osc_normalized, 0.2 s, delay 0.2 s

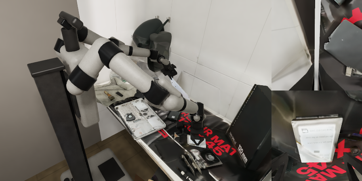R 455 -428 42, 13 -16 -98, 79 62 0, 86. L 643 -19 175, 31 -24 -92, -87 31 -38, 5. Camera -199 -740 802, 48 67 -56, 81 -58 0

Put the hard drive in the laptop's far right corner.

[-0.001, 0.006, -0.031, 0.000, 0.000, 0.000, -0.96, 0.004, -0.003, 0.003, -0.003, -0.007, 0.002, 1.00]
